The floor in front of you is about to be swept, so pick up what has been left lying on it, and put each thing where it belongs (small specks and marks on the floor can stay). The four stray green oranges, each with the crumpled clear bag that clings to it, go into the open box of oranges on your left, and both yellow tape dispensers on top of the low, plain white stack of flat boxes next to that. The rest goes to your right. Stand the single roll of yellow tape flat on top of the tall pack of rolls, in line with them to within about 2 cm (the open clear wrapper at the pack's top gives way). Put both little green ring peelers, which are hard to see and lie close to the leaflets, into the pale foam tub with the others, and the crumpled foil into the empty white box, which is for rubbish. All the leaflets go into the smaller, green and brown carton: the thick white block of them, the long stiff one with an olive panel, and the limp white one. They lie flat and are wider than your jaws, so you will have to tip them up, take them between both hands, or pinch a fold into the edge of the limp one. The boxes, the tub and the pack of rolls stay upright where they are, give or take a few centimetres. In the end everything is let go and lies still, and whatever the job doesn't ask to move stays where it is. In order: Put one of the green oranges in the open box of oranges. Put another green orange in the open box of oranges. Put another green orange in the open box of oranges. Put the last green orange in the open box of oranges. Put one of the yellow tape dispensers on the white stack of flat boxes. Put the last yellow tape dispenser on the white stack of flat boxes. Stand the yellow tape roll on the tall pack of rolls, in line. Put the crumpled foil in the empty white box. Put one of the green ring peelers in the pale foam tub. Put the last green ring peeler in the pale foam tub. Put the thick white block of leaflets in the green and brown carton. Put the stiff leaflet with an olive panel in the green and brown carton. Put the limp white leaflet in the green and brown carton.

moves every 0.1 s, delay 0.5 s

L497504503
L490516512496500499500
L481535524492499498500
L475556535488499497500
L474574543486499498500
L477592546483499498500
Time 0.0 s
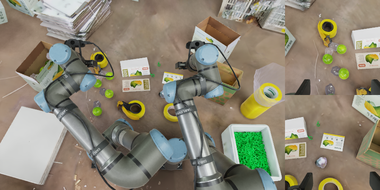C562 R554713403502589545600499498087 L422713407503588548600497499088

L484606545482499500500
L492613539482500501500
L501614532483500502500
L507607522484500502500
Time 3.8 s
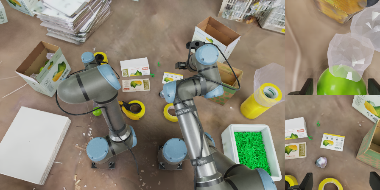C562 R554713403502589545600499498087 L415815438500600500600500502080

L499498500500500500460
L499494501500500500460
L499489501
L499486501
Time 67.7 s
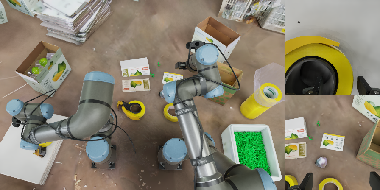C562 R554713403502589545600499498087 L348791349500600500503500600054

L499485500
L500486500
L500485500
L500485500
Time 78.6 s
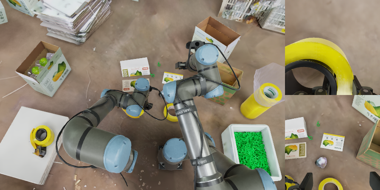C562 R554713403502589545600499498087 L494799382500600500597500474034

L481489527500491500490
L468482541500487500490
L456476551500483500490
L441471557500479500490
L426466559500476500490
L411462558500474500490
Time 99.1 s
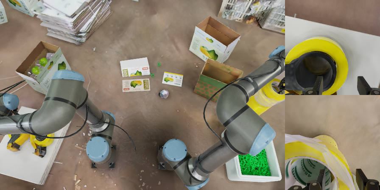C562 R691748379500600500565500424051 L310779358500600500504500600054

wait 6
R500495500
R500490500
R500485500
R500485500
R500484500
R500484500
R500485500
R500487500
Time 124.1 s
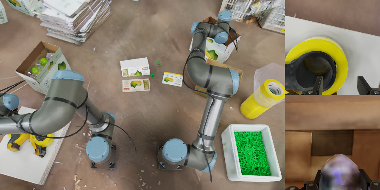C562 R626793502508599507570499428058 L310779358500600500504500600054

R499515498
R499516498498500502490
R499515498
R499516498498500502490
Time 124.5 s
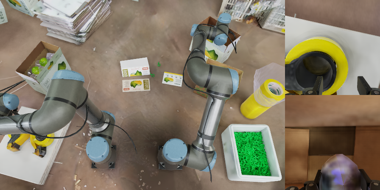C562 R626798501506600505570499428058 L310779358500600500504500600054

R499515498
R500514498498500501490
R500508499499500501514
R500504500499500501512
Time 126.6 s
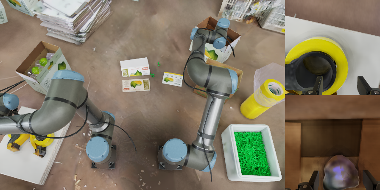C562 R625808500503600501570499428070 L310779358500600500504500600054

R500483502502500499500
R500483502502500498500
R500484502502500498500
R500485502
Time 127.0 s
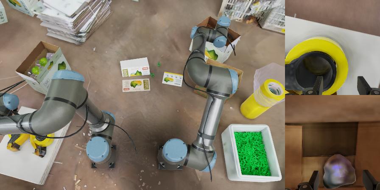C562 R626803500505600503569499428070 L310779358500600500504500600054

R500485502502499499500
R500484502
R500483502502500498500
R500484503
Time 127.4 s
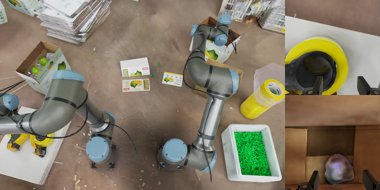C562 R626797501507600505569499428070 L310779358500600500504500600054

R500484502502500498500
R500484503
R500485502502499498500
R500484503
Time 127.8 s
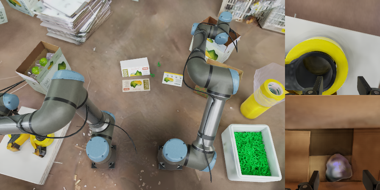C562 R627792501508599507570499428070 L310779358500600500504500600054

R499486502501500498500
R499486502501500499500
R499491501
R499495501
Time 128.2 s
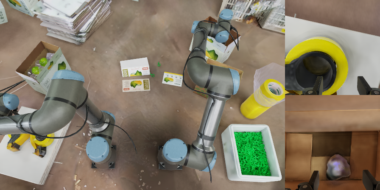C562 R628786502510599509570499428070 L310779358500600500504500600054

hold
hold
R497484497
R492446487
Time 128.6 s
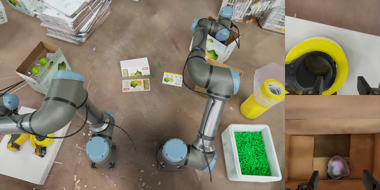C562 R628782503512599511570499428070 L310779358500600500504500600054

R485400472
R480373458
R479379452
R484414462
R492459481
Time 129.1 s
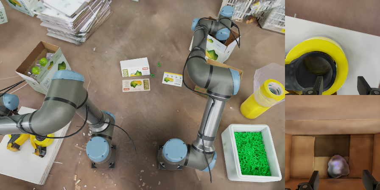C562 R627776501512599510570499428070 L310779358500600500504500600054

R498490496
hold
hold
hold
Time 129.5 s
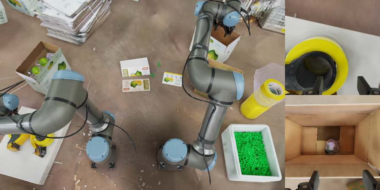C562 R620734486512599511570499428070 L310779358500600500504500600054

hold
R493507504500499500500
R473524513499496501500
R443548523498491502500
R414569529497487503500
R391588526495484503500
R377598516495482504500
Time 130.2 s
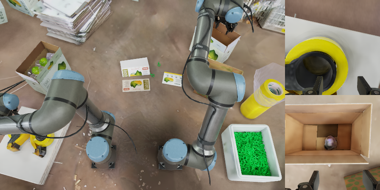C562 R619731485512599511570499428070 L310779358500600500504500600054

R418566505496488503500
R417567494496487503500
R410571485496486502500
R420564485496488502500
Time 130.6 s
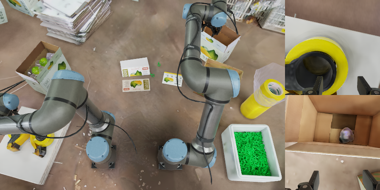C562 R592753495508599509579499439070 L310779358500600500504500600054

R430556479497489501500
R436552474497490501500
R426561465496488502500
R456537475497493501500
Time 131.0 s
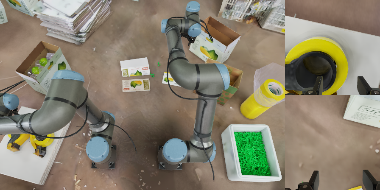C562 R557781495503600505589500455070 L310779358500600500504500600054

R481517488498497501500
R496505496
hold
hold
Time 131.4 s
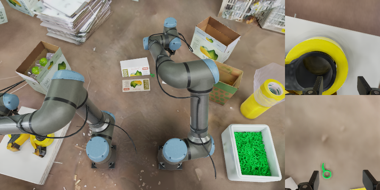C562 R531801486501600501595500467070 L310779358500600500504500600054

hold
hold
hold
hold
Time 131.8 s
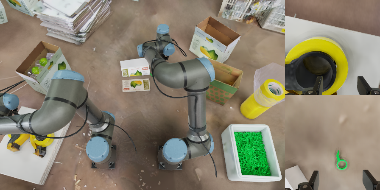C562 R526805483500600500595500470070 L310779358500600500504500600054

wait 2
R501505500500500500476
R502511499500500500476
R502516499500500500477
R502516499500500500492
R501515499
R501514499
R500512500
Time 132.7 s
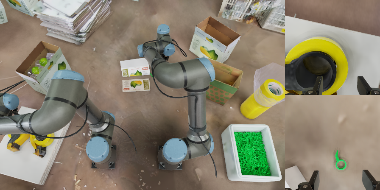C562 R527807483500600500595500470054 L310779358500600500504500600054

R500510500
R500508500
R500507500
R500505500
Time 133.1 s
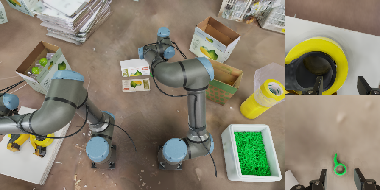C562 R527812482500600500595500470046 L310779358500600500504500600054

R500503500
hold
hold
hold
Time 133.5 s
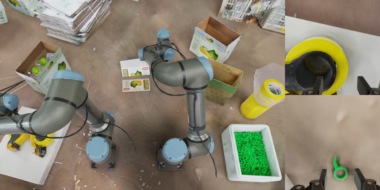C562 R527815482500600500595500470046 L310779358500600500504500600054

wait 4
R500499500500500500492
R500499500500500500492
R500500500500500500492
hold
hold
hold
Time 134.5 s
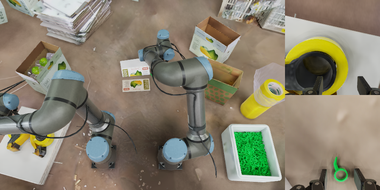C562 R527816482500600500595500470046 L310779358500600500504500600054

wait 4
R500500499500500500462
R500500499500500500462
R500500499500500500463
R500499500500500500478
R500499500500500500479
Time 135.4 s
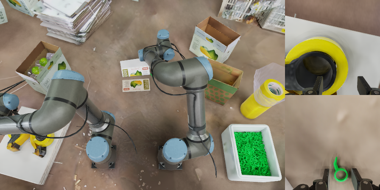C562 R527816483500600500595500470038 L310779358500600500504500600054

R500499500500500500479
hold
hold
hold
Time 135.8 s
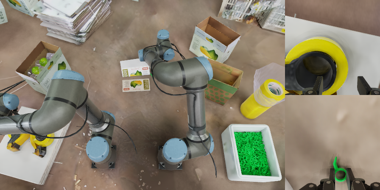C562 R528816482500600500595500470021 L310779358500600500504500600054

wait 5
R500495500
R500490500
R500487500
R500487500
R500486500
R500486500
R500487501
R500488500
R500492500
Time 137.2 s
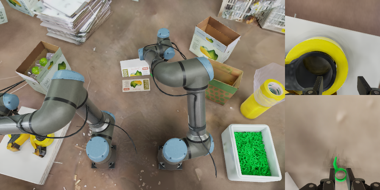C562 R528812482500600500595500470021 L310779358500600500504500600054

R500497500
hold
hold
hold
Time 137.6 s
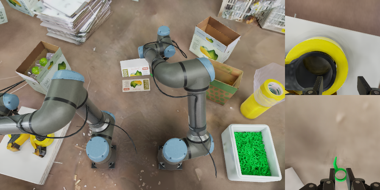C562 R527807482500600500595500470021 L310779358500600500504500600054

hold
R507494499500501500490
R527475494500505500490
R557447486500511500490
R586419473500517500490
R606399454500521500490
R573429465501515500490
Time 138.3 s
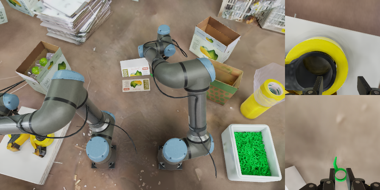C562 R528806482500600500595500470021 L310779358500600500504500600054

R577423449501517500490
R587412424500521500490
R577421431500519500490
R568424418500519500490
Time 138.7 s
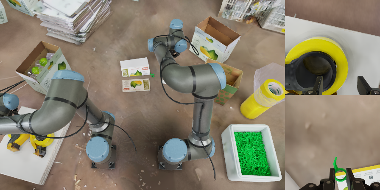C562 R554782473500600499588500453021 L310779358500600500504500600054

R565421397500522500490
R557429407500519500490
R541437404501518500490
R531441393500519500490
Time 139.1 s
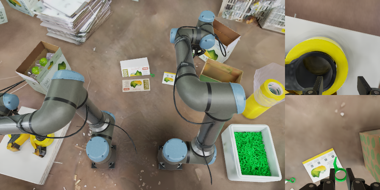C562 R584751449500600500574500433021 L310779358500600500504500600054

R527446405501517500490
R513459414500515500490
R505466419500514500490
R503461406500516500490
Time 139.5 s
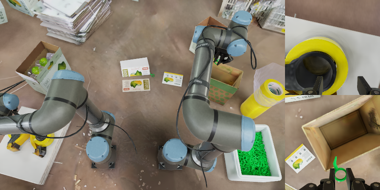C562 R601729420499600499559500419021 L310779358500600500504500600054

R498478441500510500490
R498491474500504500490
R499497494
hold
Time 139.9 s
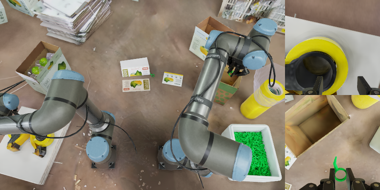C562 R609710383500600500539500408021 L310779358500600500504500600054

hold
hold
R504505500500501500490
R516519499500505500490
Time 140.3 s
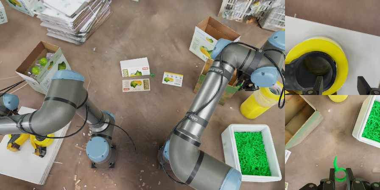C562 R608704368500600501531501405021 L310779358500600500504500600054

R534540496500510500490
R550561490499516500490
R560577479499519500490
R564590464499522500490
R562598448500523500490
R553600435500524500490
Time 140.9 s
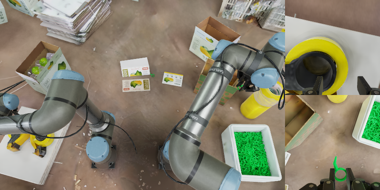C562 R613710368500600501526501403021 L310779358500600500504500600054

R540596428500524500490
R525587427500522500490
R514575432500519501490
R505557445500514501490
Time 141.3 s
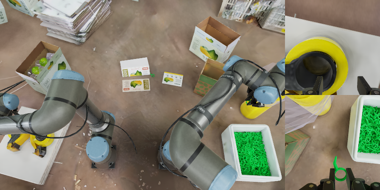C562 R636741356500600500500500400021 L310779358500600500504500600054

R501535465500509501490
R499516484500504500490
R499505495
R499501499
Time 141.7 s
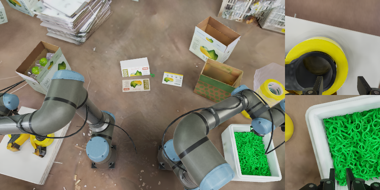C562 R647773331500600500473500404021 L310779358500600500504500600054

hold
hold
hold
R500502500
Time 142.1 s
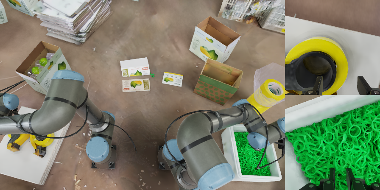C562 R647782322500600500466500406021 L310779358500600500504500600054

R500505500
R500508500
R500509500
R500509500
R500508500
R500506500500500500525
R500503500500500500525
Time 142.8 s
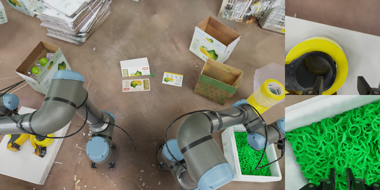C562 R647783322500600500465500406021 L310779358500600500504500600054

R500501500500500500525
R499501500500500500517
R499501500500500500505
hold
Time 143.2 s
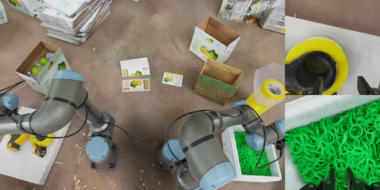C562 R647785322500600500465500406021 L310779358500600500504500600054

R501495500
R501490500
R500486500
R500486500
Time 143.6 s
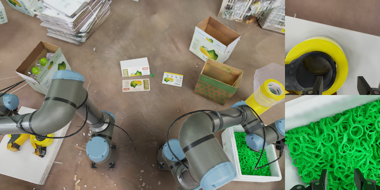C562 R647786322500600500465500406045 L310779358500600500504500600054

R500486500
R501486500
R500487500
R500488500
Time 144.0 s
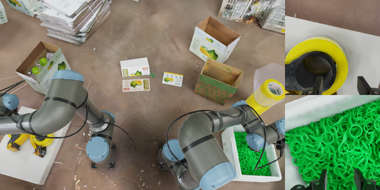C562 R647783322500600500465500406045 L310779358500600500504500600054

R500492500
R501496500
hold
hold
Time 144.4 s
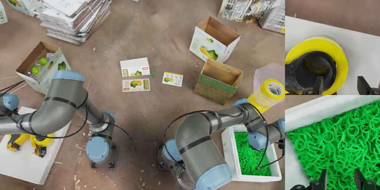C562 R647779322500600500465500406045 L310779358500600500504500600054

hold
R499494506500497500500
R495481522500489500500
R487461544500478500500
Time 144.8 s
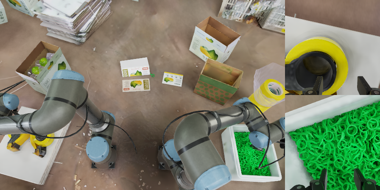C562 R647777322500600500465500406045 L310779358500600500504500600054

R476442563500467499500
R461428572500460499500
R446420573500455499500
R434416566500452500500
R427418552501452500500
R427424535501455500500
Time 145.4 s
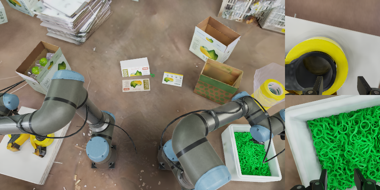C562 R643765334500600500487500401045 L310779358500600500504500600054

R433436520501462500500
R446451509500470500500
R466470503500481500500
R485486500500491500500
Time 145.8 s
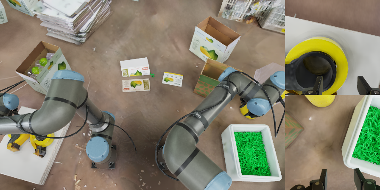C562 R621736359500600500545500410045 L310779358500600500504500600054

R496496500
hold
hold
hold
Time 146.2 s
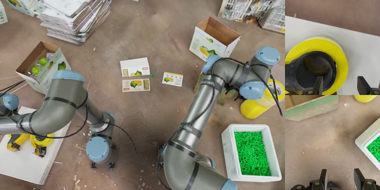C562 R601717364500600501576501435045 L310779358500600500504500600054

hold
R500503507500498499500
R499511529500493499500
R496525560500485500500
R487540590499477500500
R473556611499471500500
R453570625499466500500
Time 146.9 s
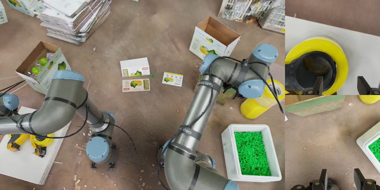C562 R600716365500600501578501437045 L310779358500600500504500600054

R464550582500477500500
R449558581500476500500
R429572586500472500500
R435566575499474500500
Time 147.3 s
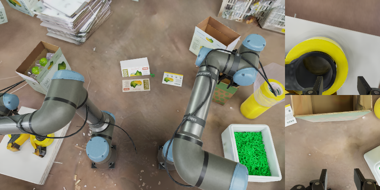C562 R596728393500600501591500458045 L310779358500600500504500600054

R427569562499474500500
R413578557499472500500
R421570549499476500500
R424566533499478500500
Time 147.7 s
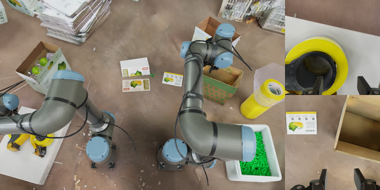C562 R577751428500600501600500492045 L310779358500600500504500600054

R421568524500477500500
R400585524499472499500
R424566511499479499500
R453542504499487500500
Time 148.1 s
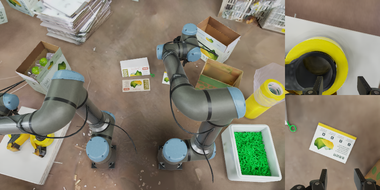C562 R548777451500600500597500526045 L310779358500600500504500600054

R480519500500494500500
R496506499
R500502499
hold
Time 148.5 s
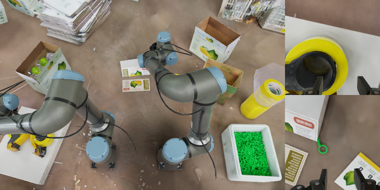C562 R519801458500600500586500551045 L310779358500600500504500600054

hold
R501506499
R501512499
R502517498
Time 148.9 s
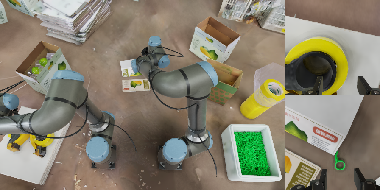C562 R514805458500600500583500556045 L310779358500600500504500600054

R502518499
R502516499
R502516499
R502512499
R502510499
